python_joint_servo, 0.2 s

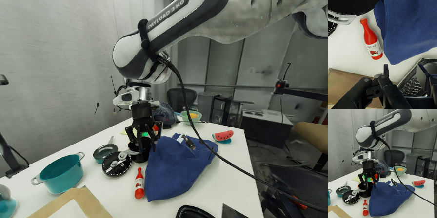R joints 9 40 -4 -76 17 98 -117, 646 127 150, -31 23 -92, -86 -48 17, 45. Camera 429 357 410, 50 -80 -33, -85 -53 -1
arm.servo_j([0.151, 0.701, -0.076, -1.321, 0.302, 1.717, -2.048])
arm.gripper.move(0.045)

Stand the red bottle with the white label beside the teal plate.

arm.servo_j([0.166, 0.852, -0.047, -1.115, 0.267, 1.675, -2.101])
arm.gripper.move(0.046)
